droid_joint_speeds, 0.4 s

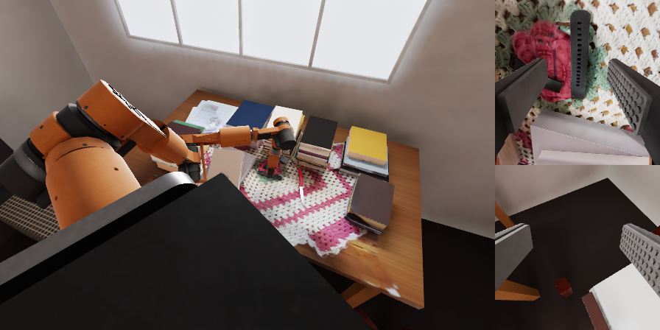R joints 112 -76 -87 -78 18 53 -8, 620 -397 123, 75 0 -66, 1 -100 0, 73. L joints -113 -67 126 -80 -20 84 29, 543 493 59, 13 15 -98, -84 -51 -20, 54. Torso joints 60. Base. Head 50 49. Camera 31 46 868, 42 51 -76, 77 -63 0

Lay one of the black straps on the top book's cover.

[0.00, 0.00, 0.00, 0.00, 0.00, 0.00, 0.00, 0.00, -0.04, 0.01, 0.05, 0.07, -0.03, -0.03, 0.04, 0.23, 0.000, 0.000, 0.000, 0.000, 0.00, 0.00]
